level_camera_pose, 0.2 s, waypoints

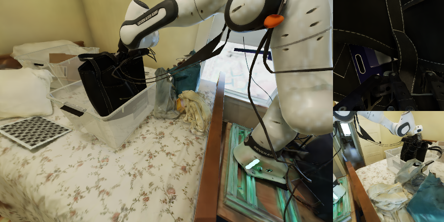R -275 259 765, -49 83 27, -47 2 -88, 29. Camera 603, 4 62 78, 100 -6 0
R431565441451583527453502412029

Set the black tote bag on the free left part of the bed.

R434543441450582528452500412000
